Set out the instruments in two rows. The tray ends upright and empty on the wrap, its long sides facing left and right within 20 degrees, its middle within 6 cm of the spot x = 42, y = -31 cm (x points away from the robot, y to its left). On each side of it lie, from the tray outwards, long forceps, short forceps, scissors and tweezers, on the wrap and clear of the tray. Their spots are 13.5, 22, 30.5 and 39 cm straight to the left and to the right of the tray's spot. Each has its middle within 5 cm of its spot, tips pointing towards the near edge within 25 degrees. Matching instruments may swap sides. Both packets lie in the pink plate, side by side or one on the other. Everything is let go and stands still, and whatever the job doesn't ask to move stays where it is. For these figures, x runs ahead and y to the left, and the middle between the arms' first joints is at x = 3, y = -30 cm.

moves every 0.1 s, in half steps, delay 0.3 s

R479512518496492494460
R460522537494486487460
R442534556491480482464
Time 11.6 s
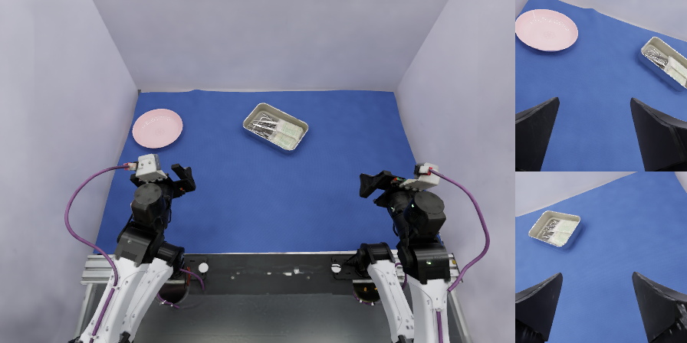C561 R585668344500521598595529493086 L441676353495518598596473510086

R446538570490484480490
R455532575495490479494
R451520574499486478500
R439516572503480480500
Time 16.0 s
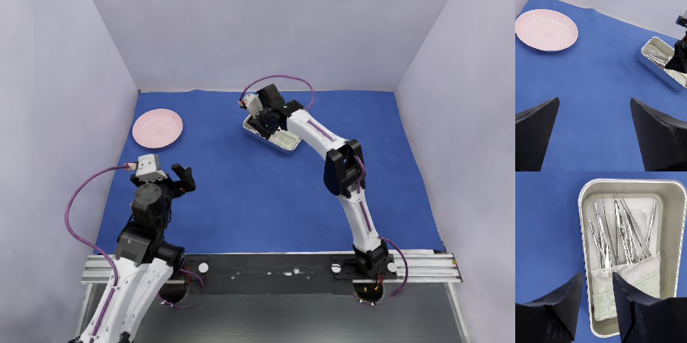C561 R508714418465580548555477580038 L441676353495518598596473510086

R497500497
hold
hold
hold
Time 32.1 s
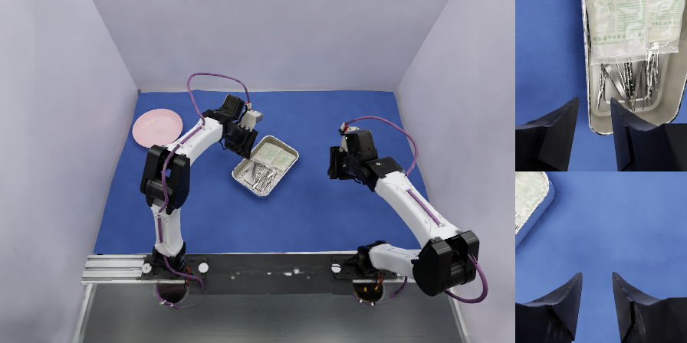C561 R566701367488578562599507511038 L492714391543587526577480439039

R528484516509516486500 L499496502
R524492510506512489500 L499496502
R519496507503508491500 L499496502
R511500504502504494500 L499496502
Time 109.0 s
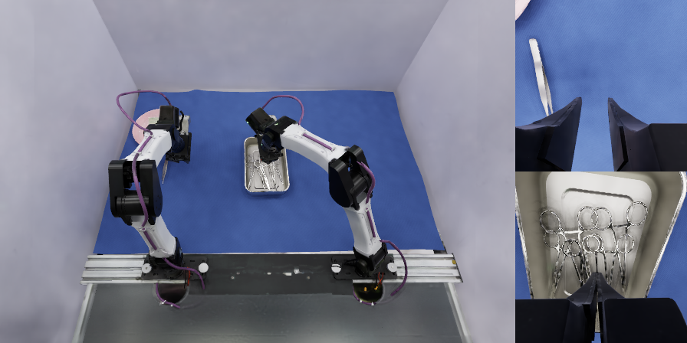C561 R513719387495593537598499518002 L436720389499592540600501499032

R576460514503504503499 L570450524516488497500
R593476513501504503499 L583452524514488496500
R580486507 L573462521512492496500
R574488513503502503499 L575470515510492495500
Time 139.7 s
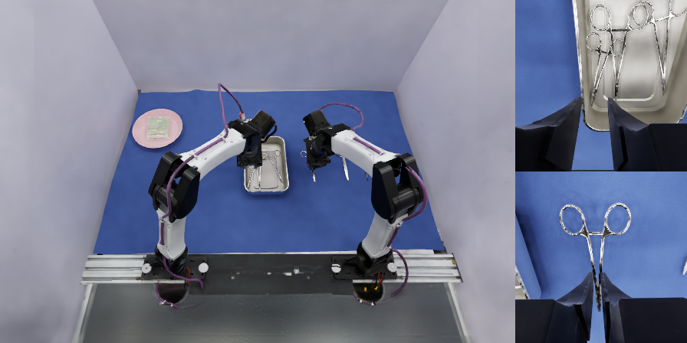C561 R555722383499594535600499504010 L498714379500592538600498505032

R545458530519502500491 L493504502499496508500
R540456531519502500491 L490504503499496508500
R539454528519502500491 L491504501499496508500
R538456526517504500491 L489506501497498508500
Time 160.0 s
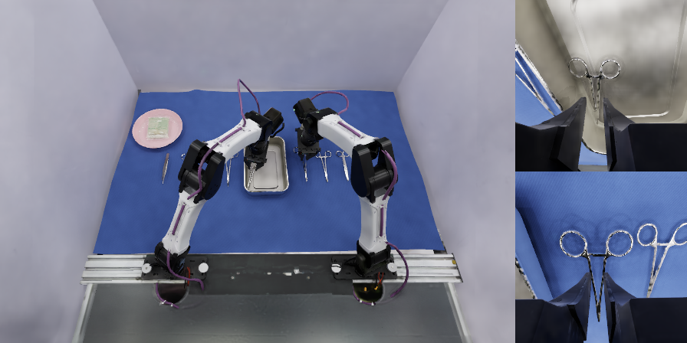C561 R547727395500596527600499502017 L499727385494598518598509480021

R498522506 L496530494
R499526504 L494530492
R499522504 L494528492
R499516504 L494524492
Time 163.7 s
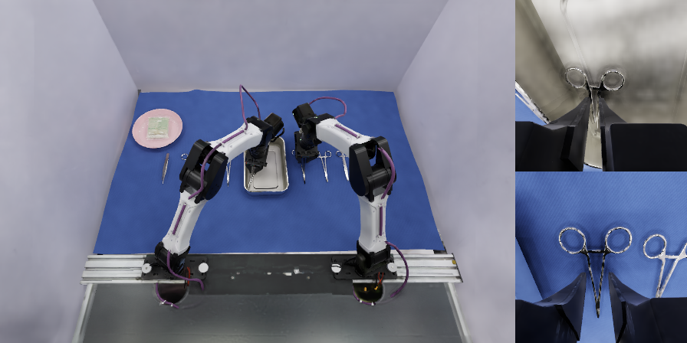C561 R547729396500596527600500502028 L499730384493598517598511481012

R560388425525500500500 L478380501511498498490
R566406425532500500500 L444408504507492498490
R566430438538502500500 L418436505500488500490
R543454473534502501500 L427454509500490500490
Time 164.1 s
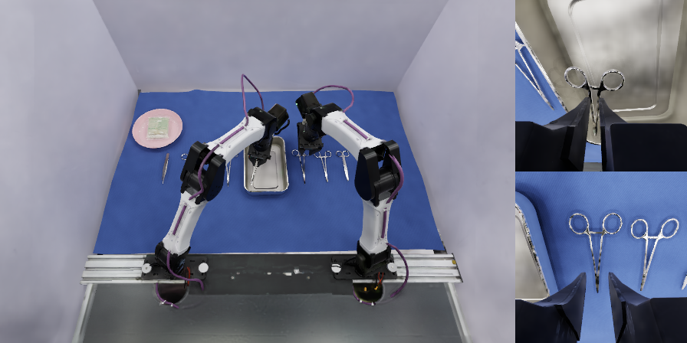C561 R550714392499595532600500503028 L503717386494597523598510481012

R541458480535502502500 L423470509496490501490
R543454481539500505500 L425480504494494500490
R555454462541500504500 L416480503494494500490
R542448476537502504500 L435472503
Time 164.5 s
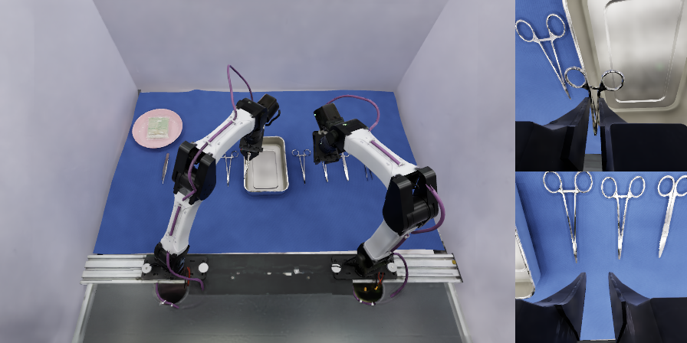C561 R558707381500590543600499503028 L492713388492597522599511490012

R534444486537500504500 L433472509499498496490
R531452490535500504500 L433478511499500496490
R540468476531500502500 L427484511498498495490
R529468483525502500500 L419492519502498494490
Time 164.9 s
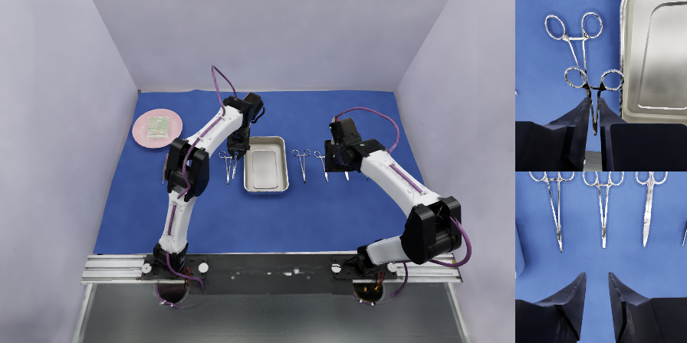C561 R566703373499583555600500503028 L481715389488598517599513496012

R514466503521500501500 L424494523505500493490
R500474517515500501500 L437492518507502492490
R499484516510500501500 L455486520509504493490
R499486515508500501500 L466482520511506493490
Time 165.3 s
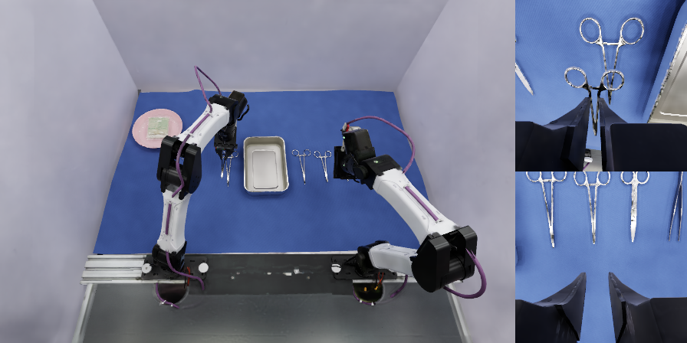C561 R571701368499578563600500502028 L468719390486598511599514502012

R500486513508500501500 L474480519511508493490
R499488510508500503500 L478478516509508493490
R499490508506500502500 L480476514509506493490
R500492506 L483474513509506493490
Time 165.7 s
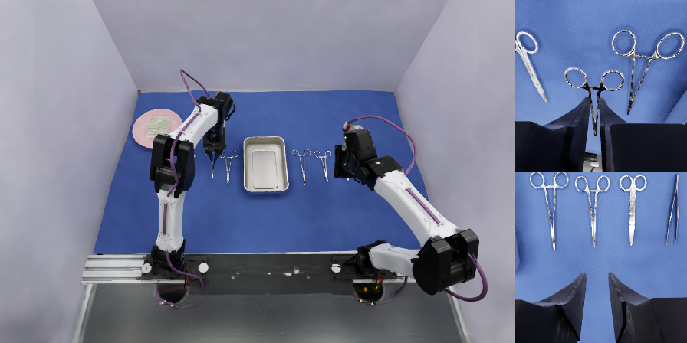C561 R571700369499577564600499503028 L461722392486598511599514504012

R501494503 L483476511508506494490
R500496500 L484476509508506494490
R500496500 L483476511508506494490
R498496499 L488474511508506494490
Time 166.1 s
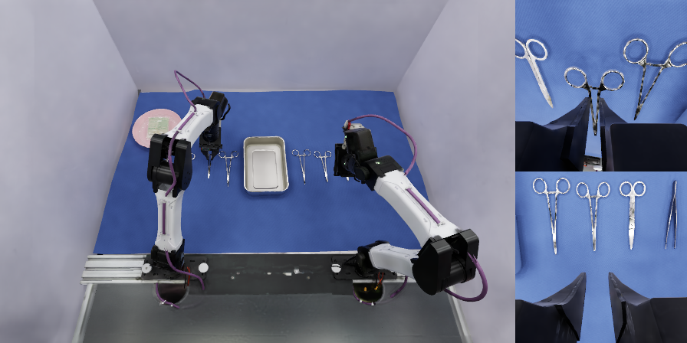C561 R571699370499575566600500503028 L458723393487599511599513504012

R499496497 L492470510508506494490
R498496499 L499470508508508494490
L502470507508508494490
L502470507508508494490
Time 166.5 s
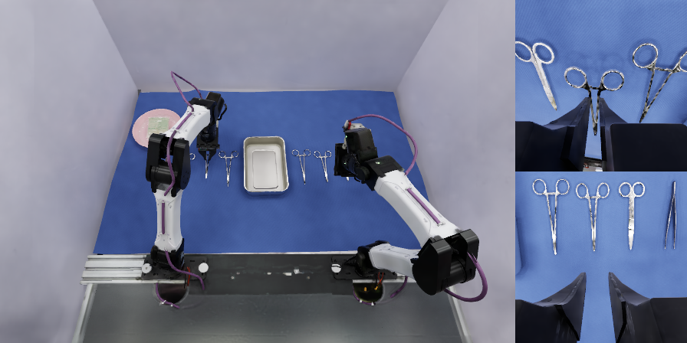C561 R571699370499575566600500503028 L455724393487599511599513505012

L500470506508508494490
L501472504508506494490
L499480504506504496490
L499492502
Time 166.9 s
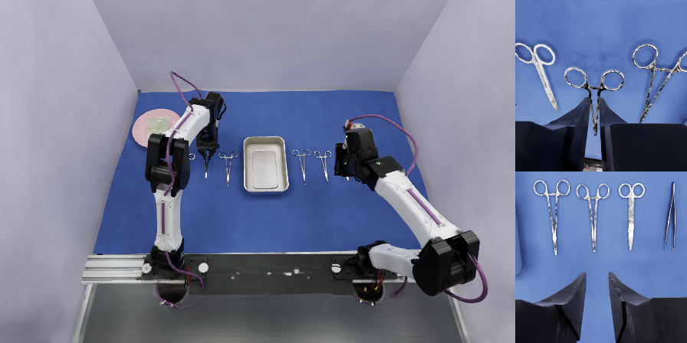C561 R571699370499575566600500503028 L456723394488598512599512503012

hold
L500508500
L500508500
L500508500
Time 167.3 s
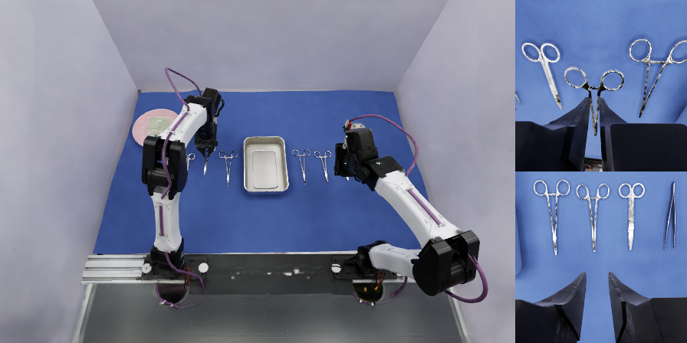C561 R571699370499575566600500503028 L455719394490598516600510502012

L500508500
L500508500
L500508500
L500506500
L500506500
L500526500
L500542500
L500548500
L500546500
L501536504
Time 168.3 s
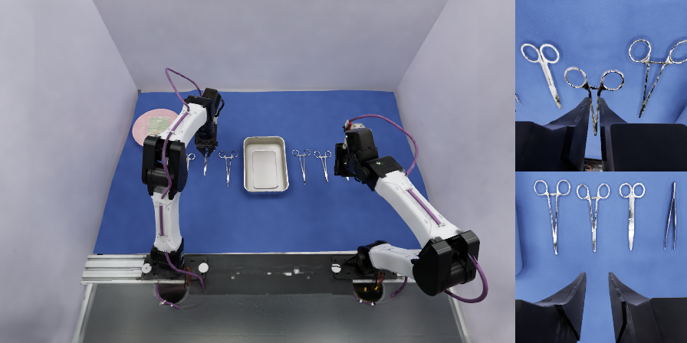C561 R571699370498575566600500503028 L456721394490598516600510502012

L501528504
L501526504
L501526503
L501520503
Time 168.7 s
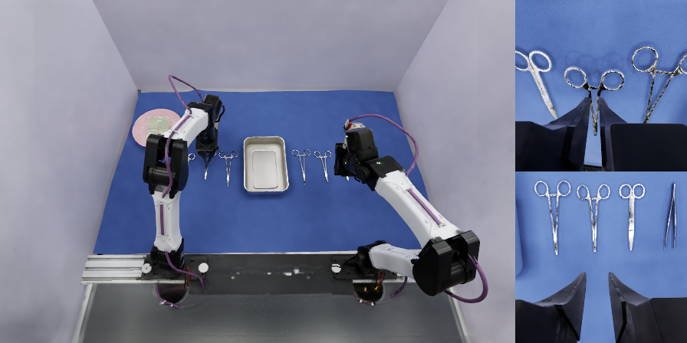C561 R571699370498575566600500503028 L455727394490598515600510502012

L500520500
L500520500
L501520498
L499516497
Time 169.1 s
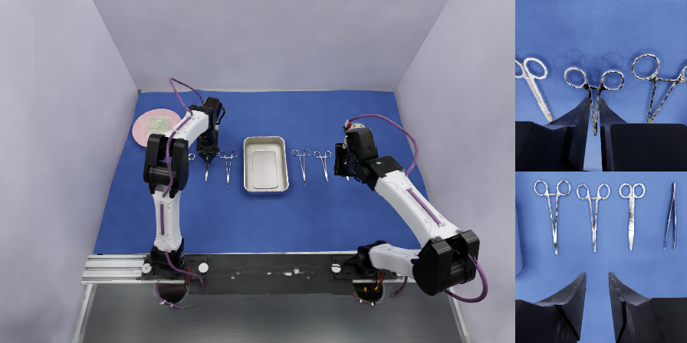C561 R571699370498575566600500503028 L456729394490598515600510502012

L501512498
L501508498
L499508497
L499506497
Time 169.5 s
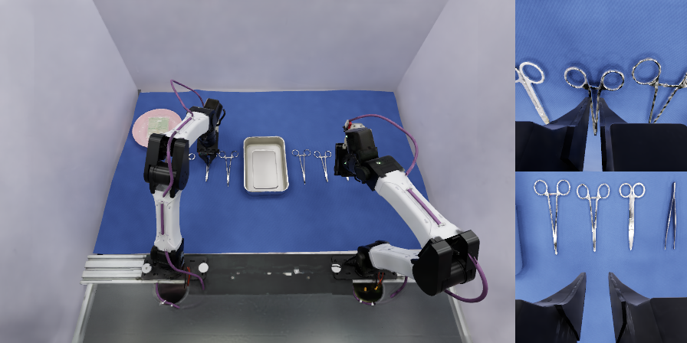C561 R571699370498575566600500503028 L456731394490598516600510502012

L499508496
L499506497
L499504497
hold
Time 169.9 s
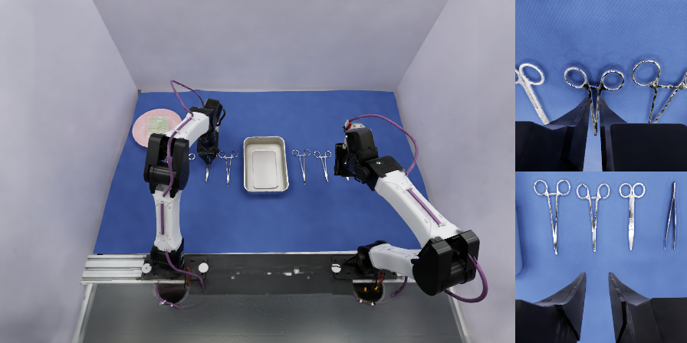C561 R571699370498575566600500503028 L456731394490598516600510502012

hold
hold
L500498500500500500522
L500498500500500500522
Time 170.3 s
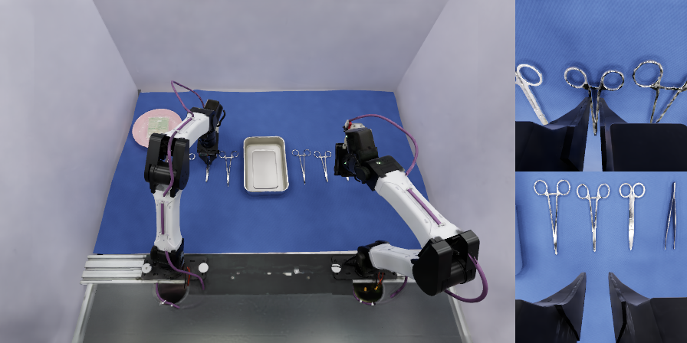C561 R571699370498575566600500503028 L456732394490598515600510502012

L500496500500500500519
L500494500
L500466500
L500438500
L499406485509500499500
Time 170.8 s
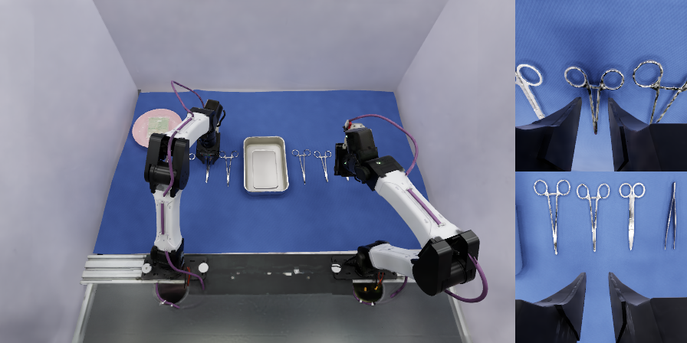C561 R571699370498575566600500503028 L456732394490598515600510502032

L498380474520500496500
L497378446535500495500
L496384427546502495500
L497400423553502493500
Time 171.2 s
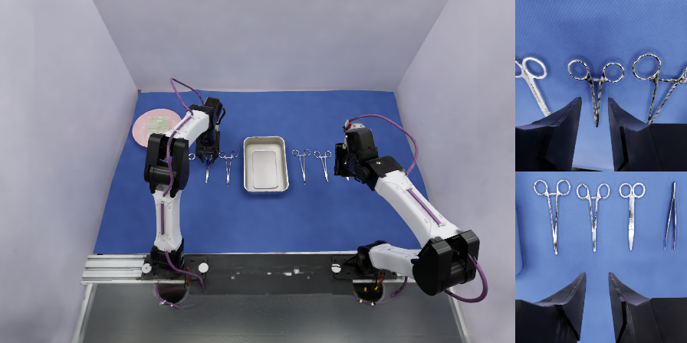C561 R571699370498575566600500503028 L455726393490598515600510502032

L504414438560502493500
L507422449562502492500
L506424453562502492500
L506426460558500491500
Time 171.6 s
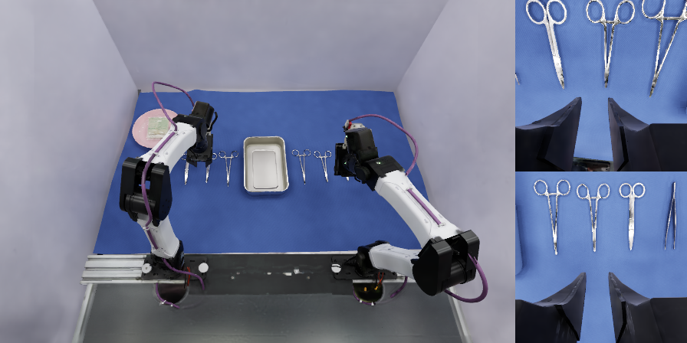C561 R571699370498575566600500503028 L453712377493594534600507502032

L505428466554500491500
L506448487541498493500
L505468504525498496500
L505484516513496498500
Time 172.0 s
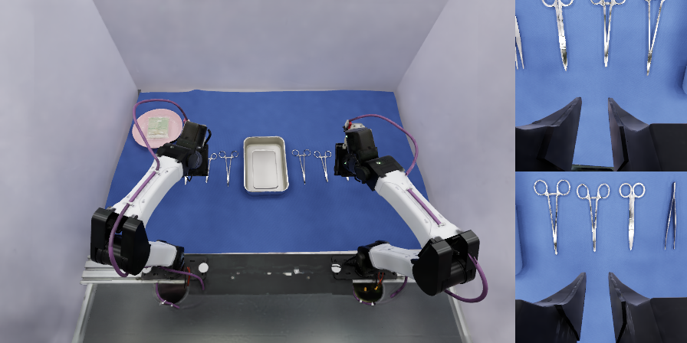C561 R571699370498575566600500503028 L453703366497583556600502501032

L505492516509498499500
L506492515509498499500
L506488515509498499500
L506490513509500499500
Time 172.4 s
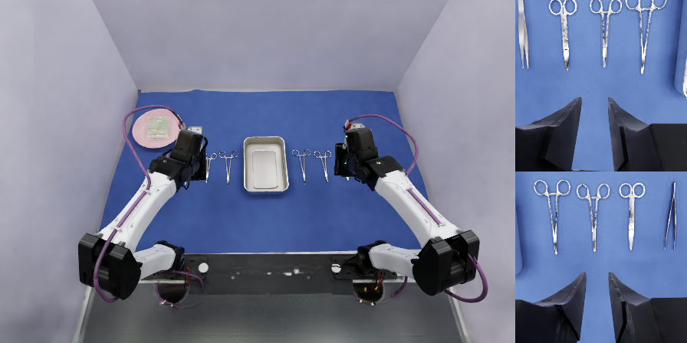C561 R571699370498575566600500503028 L452700365498578562600501502032

L504492508507500498500
L502496505
hold
hold
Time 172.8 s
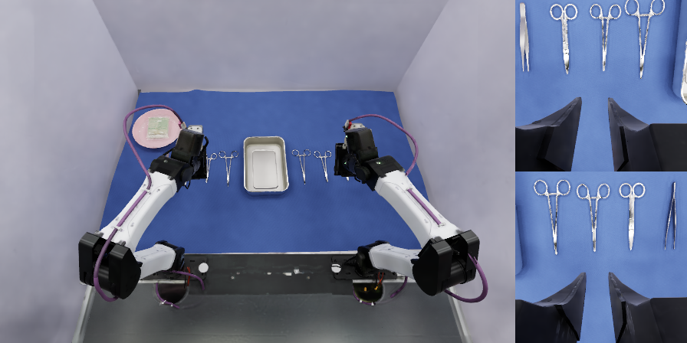C561 R571699370498575566600500503028 L453699367498576565600501503032

L501496498
L501498496
L499498497
hold
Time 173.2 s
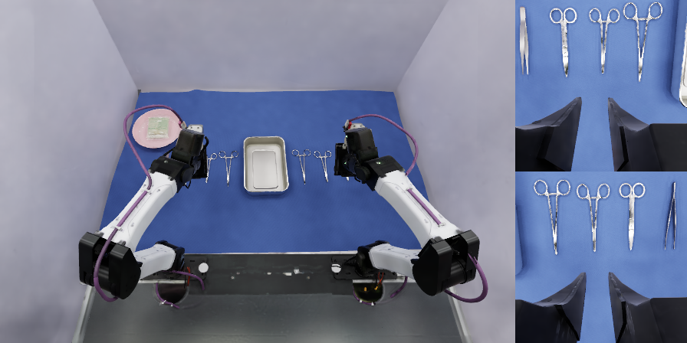C561 R571699370498575566600500503028 L453699367498576565600500503032

hold
hold
hold
hold
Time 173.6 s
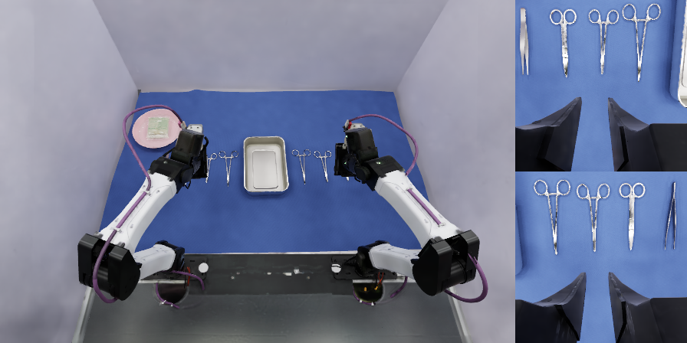C561 R571699370498575566600500503028 L453699367498575566600500503032

hold
hold
hold
hold
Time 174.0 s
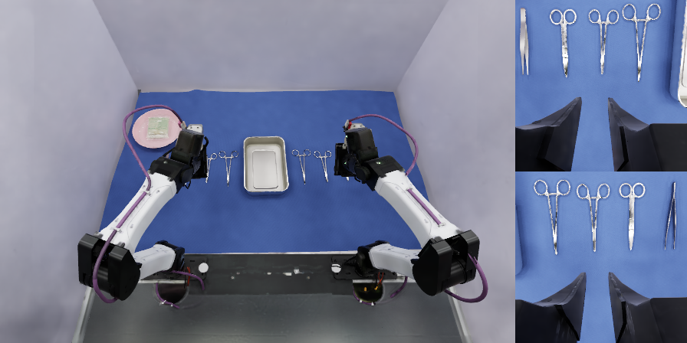C561 R571699370498575566600500503028 L453699367498575566600500503032

hold
hold
hold
hold
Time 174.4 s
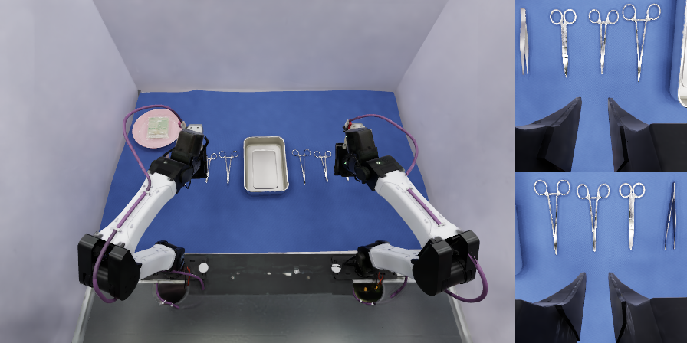C561 R571699370498575566600500503028 L453699367498575566600500503032

done
